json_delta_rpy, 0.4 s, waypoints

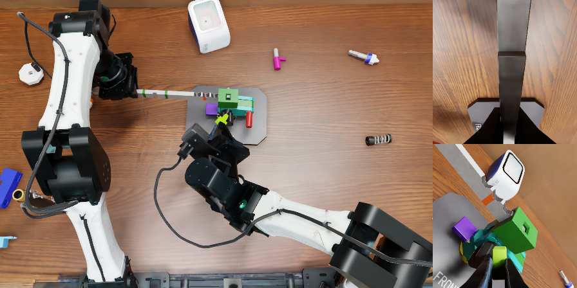R 335 28 135, 94 1 -34, 27 -62 73, 10. L 436 229 121, -1 -25 -97, 100 -7 0, 10. Camera 49 44 896, 31 -1 -95, -2 -100 0

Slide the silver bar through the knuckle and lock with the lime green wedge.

{"right": {"position": {"x": 0.0, "y": -0.1, "z": 0.1}, "grip": 0.00}, "left": {"position": {"x": -1.5, "y": -14.6, "z": -1.0}, "rotation": {"roll": 0.0, "pitch": 0.1, "yaw": 0.2}, "grip": 0.00}}
